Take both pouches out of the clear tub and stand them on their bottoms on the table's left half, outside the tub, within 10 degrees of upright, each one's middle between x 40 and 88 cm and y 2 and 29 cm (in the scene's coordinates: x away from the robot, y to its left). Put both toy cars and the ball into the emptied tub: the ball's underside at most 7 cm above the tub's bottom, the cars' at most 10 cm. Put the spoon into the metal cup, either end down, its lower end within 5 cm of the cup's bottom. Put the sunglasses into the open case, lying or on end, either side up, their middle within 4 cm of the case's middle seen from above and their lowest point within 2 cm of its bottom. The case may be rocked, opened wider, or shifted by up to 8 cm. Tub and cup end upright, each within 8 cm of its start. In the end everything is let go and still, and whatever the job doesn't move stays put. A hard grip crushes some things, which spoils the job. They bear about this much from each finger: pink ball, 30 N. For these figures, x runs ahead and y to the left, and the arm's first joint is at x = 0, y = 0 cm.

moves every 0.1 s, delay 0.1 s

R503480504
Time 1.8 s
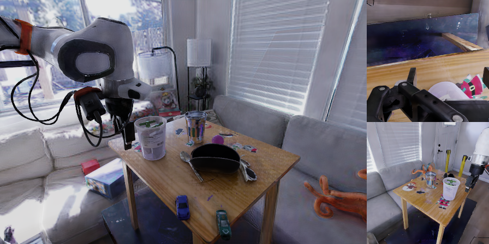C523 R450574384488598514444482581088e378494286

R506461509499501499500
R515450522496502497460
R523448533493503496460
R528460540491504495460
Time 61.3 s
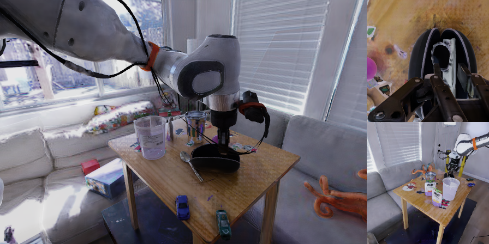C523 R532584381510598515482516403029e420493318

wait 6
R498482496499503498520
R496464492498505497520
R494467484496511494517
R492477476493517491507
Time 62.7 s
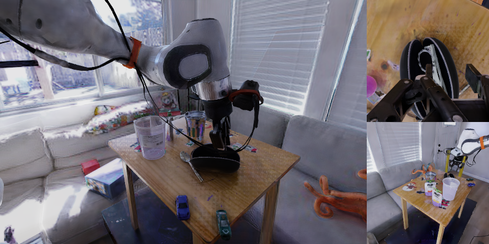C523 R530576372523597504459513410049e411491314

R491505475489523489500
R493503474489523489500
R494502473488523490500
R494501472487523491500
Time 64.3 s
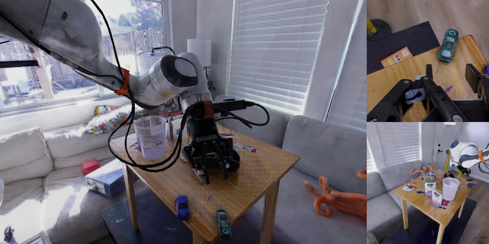C523 R520582345520579442405501470049e414492318

R509495493491509498500
R507495492491510499500
R507495492490510499500
R508495493490510499500
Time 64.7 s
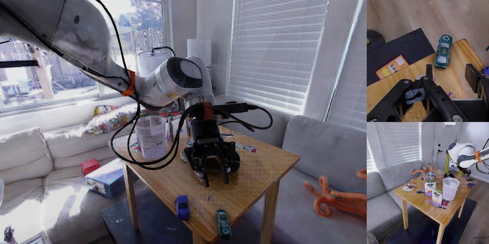C523 R520582342514576437402500479049e417493320

R509495496492507499500
R509495499494504499500
R509494501495502499500
R508493501495501498500
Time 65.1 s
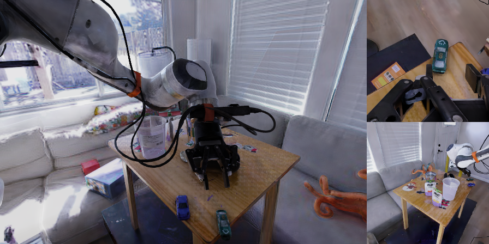C523 R520583340510574433401499485049e420494321

R508493501495501498500
R508493500495501499500
R507495501496501499500
R506497502
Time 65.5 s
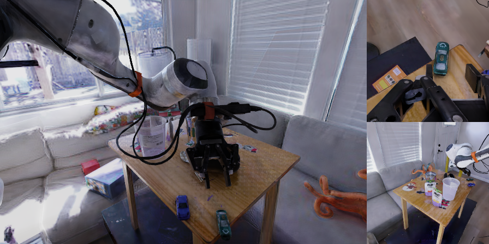C523 R520582340510572431401500486049e421494322

R504499501
hold
hold
hold
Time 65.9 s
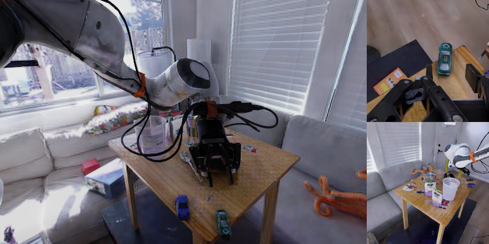C523 R522581341510570430401500486049e423495323

R498499499
R498499499
R498499499
R498499499
R498499499
R498499499
R498499499
R499512498500506500500
R499524496500512500500
R500526497501512501500
R502530493501509502500
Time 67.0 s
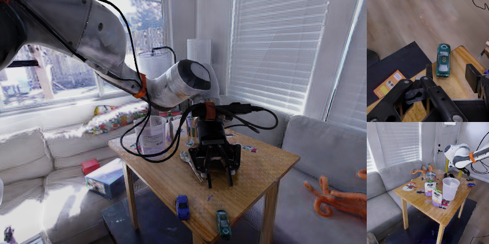C523 R521583340508570429400502491049e424496324

R504528491502507502500
R503525490502506502500
R503523491503504501500
R503522493504503501500
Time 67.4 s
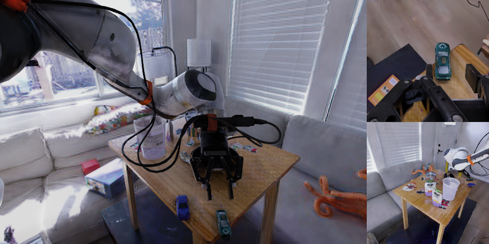C523 R521589336503568427400501497049e428497325

R502521494504502500500
R502520495504502500500
R501517497504502500500
R502516497503502500500
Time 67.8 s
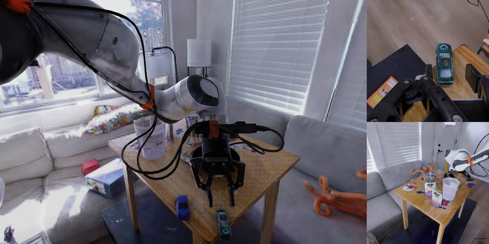C523 R522592334501569427400501499049e429497324

R502516496503501500500
R502517495503501501500
R502516496504501501500
R503514498504501500500
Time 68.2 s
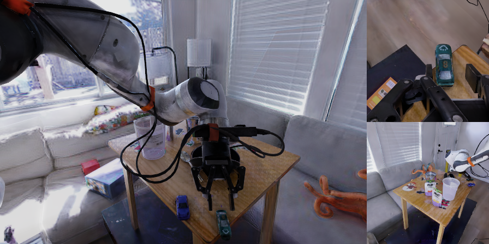C523 R521593333501569427400500500049e429498324

R503513500504500500500
R502511501503500500500
R502511501503500500500
R502510501503500500500
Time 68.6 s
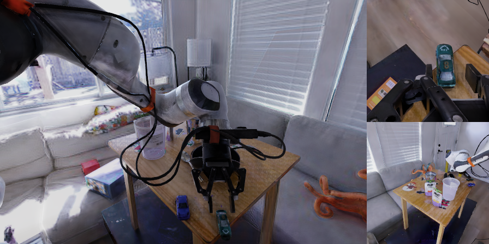C523 R522594332501569428400500499049e429498324

R501509500
R500507500
R500504500
hold
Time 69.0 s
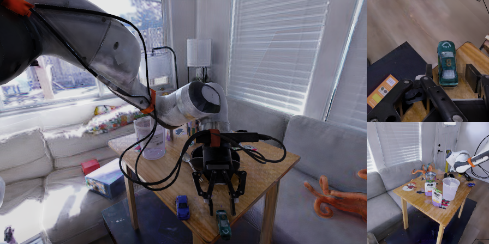C523 R522596332501570429400501499049e429498324

hold
hold
hold
R500499501500500500460
R500499501500500500460
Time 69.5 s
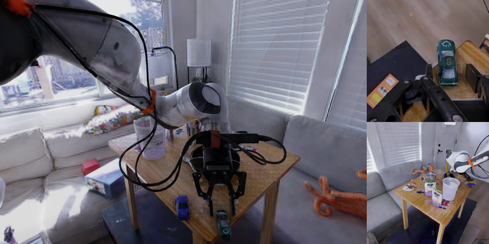C523 R522597332501571429400500500047e429498324

R500499501500500500460
R501499501500500500464
R500499501500500500473
R500499501500500500473
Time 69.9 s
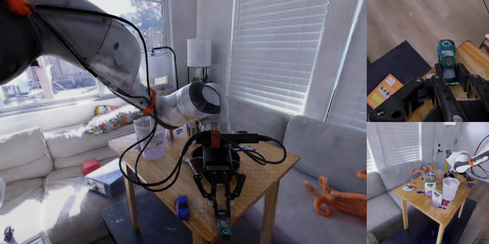C523 R522597332501571429400500500026e429498324

R500499501500500500473
R500499501
R500499501
R500499501
R501499501
R501499500
R500500500
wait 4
R499478511
R497457522501500500490
R491436529504500501490
R484424532507500501490
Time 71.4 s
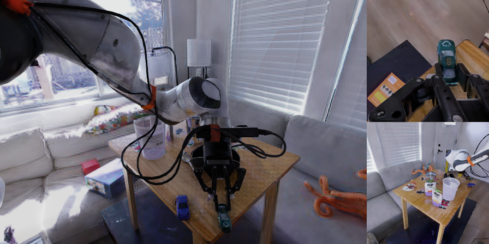C523 R522592336501572430400502501026e428497324

R478419529509499502490
R476419525510499502490
R472423526511498502490
R471428529513498502490
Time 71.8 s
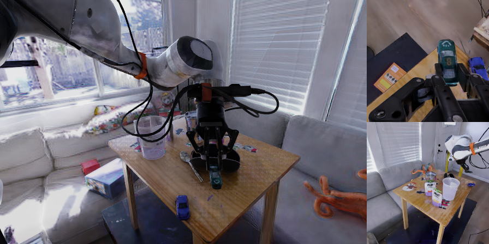C523 R517569346501578438400502502026e421494322

R466437537515498502490
R462444543517498502490
R463459542516498502490
R466470538515498502490
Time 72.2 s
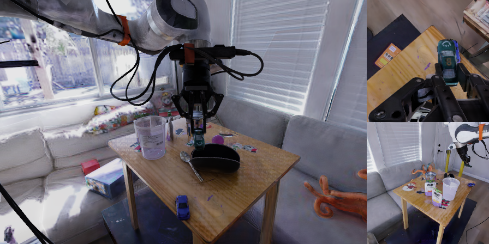C523 R508551359501588452400502502026e414492320

R468479534514498502490
R476487523510499502490
R477491524510500501490
R476494528512501500490
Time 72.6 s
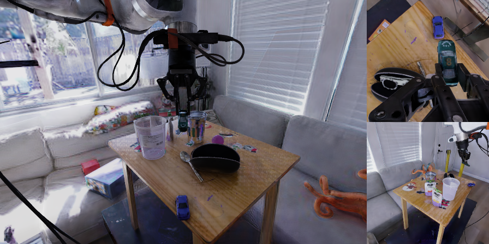C523 R499544370500594465400500499026e409491318

R473495534514501499490
R477496527511501499490
R475499526511501498490
R474502528513501498490
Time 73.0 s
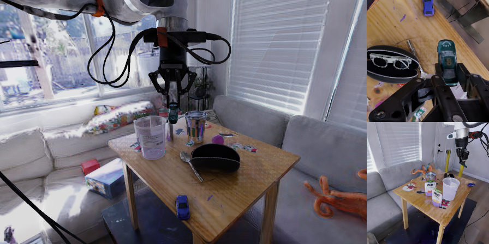C523 R492542381499597477400499500026e406490317

R471504532514501498490
R475504523511501498490
R474504523511501498490
R473506526513501498490
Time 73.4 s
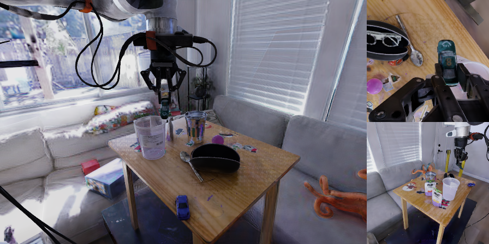C523 R485542391499600490400499500026e402489314

R471507529514501498490
R475507522512501498490
R477509518510501498490
R481511514508501499490
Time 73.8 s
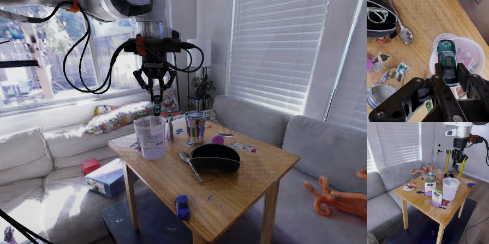C523 R477543401499600504400499499026e397489312

R484512512507501499490
R486512510506501499490
R488511507506501498490
R490509505505501498490
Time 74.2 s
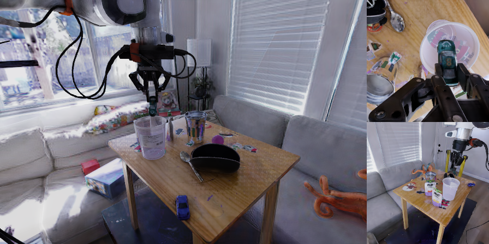C523 R473546406499599511400499499026e395489310

R491507503504501498490
R491506502504501499490
R492506503504501499490
R492506503503501499490
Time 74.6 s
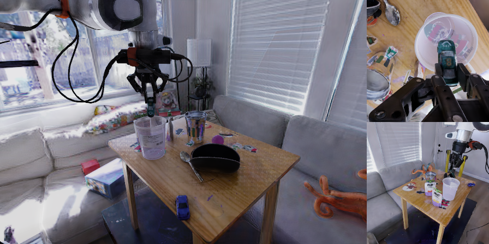C523 R471547409499599515400499499026e393489309

R494506501502501498490
R495505499
R496503497
R497503496
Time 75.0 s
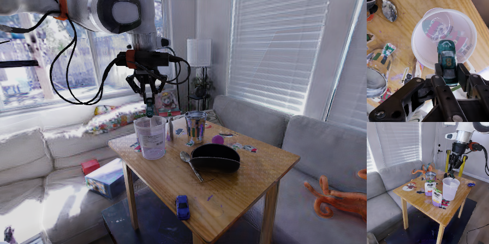C523 R470548410499599516400499499026e392489308

R498502496
R498502496
R498501497
R499501499
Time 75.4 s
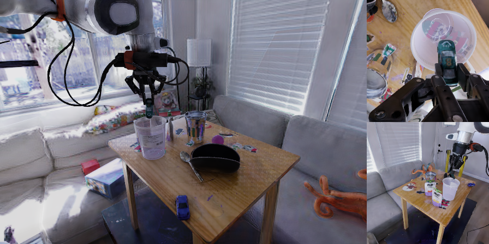C523 R469549410500599517400500500026e391489307

hold
hold
hold
hold
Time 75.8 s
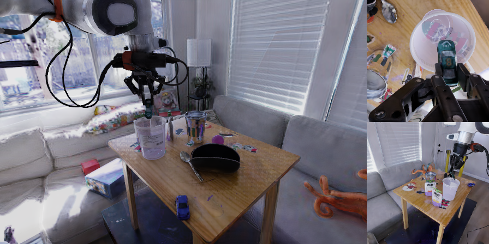C523 R469549409501599517400501500026e390489307

hold
R501515501
R501530502
R501533501
R500540501
R500540501
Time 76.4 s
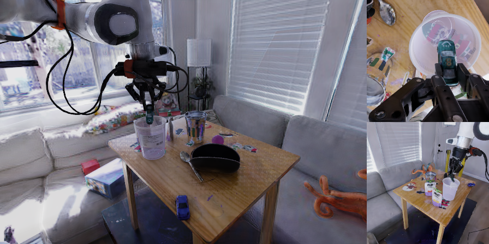C523 R469555409501599517400501501026e390489307

R500536501
R500533501
R500528502
R500524502
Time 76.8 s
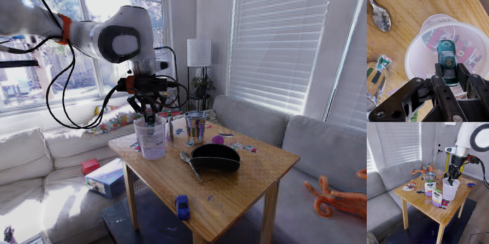C523 R469566409501599517400501502026e391489307

R500521502
R500517502
R500514502
R500511502
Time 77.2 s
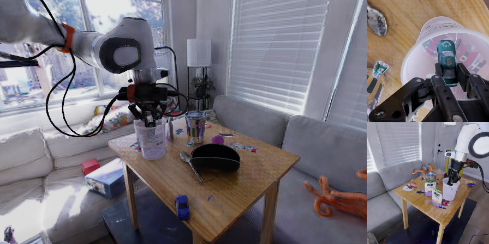C523 R469572409501599517400501502026e391489308

R501510503
R501510503
R501511503
R501510503
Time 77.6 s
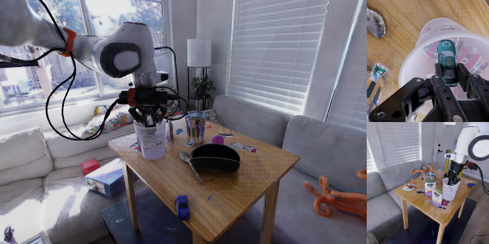C523 R469575409502599517400501502026e391489308

R500507503
R500504503
R500502503
R501502502
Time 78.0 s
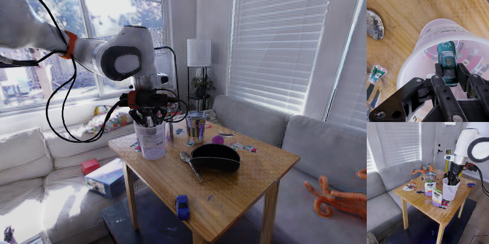C523 R469576409501599517400501502026e392489308

R501502502
R501502502
R501501502
hold
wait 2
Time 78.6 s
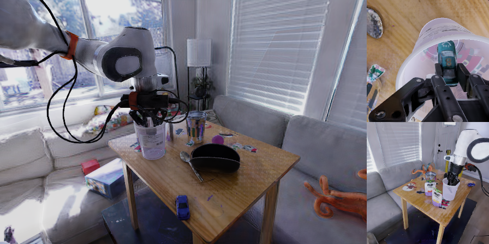C523 R469577410501599517400501500026e392489308

R501498501
R501498501
hold
hold
hold
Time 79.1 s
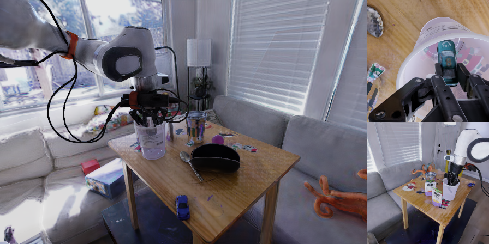C523 R469577410501598517400501500026e392489309

hold
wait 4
R500500498500500501514
R500500498500500501508
R500500498500500501508
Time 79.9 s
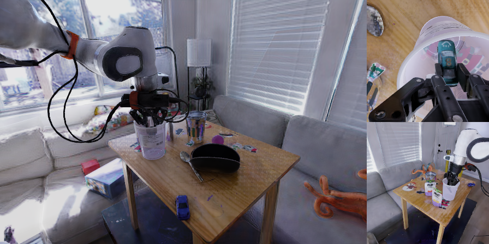C523 R469577410501598517400501500030e393489309

R500500498
R500500498
hold
hold
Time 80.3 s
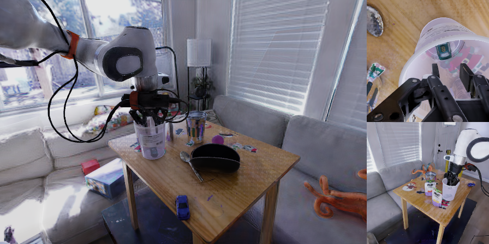C523 R469577410500598518400500500034e393489309

hold
hold
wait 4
R500478500
R500456500
